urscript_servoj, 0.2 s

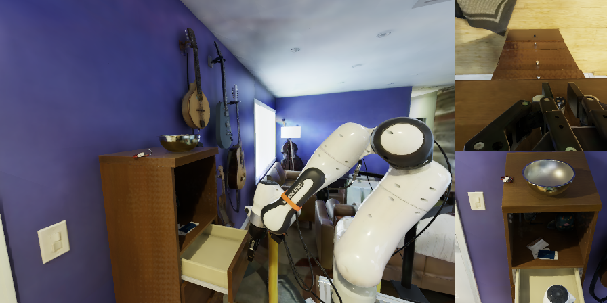R joints -6 -29 -9 -172 -2 157 -15, 354 -73 148, 23 2 -97, -6 100 0, 22. Camera 113 620 695, 43 -89 -12, -90 -43 -4
servoj([-0.0993, -0.5012, -0.1643, -3.0048, -0.0332, 2.7342, -0.2621])
rq_move(190)

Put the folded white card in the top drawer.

servoj([-0.0979, -0.5097, -0.1667, -3.0051, -0.0361, 2.7265, -0.2607])
rq_move(155)
